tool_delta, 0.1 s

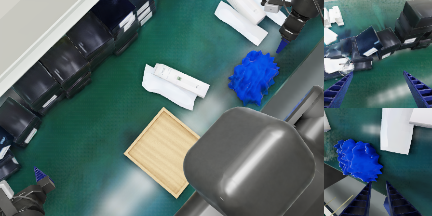R 370 1259 436, -30 86 -41, 50 51 70, 31. L -373 1096 23, -41 62 67, 85 -1 53, 103. Camera 1311, 0 98 19, 100 0 0

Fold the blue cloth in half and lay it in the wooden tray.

R501499505501500499501
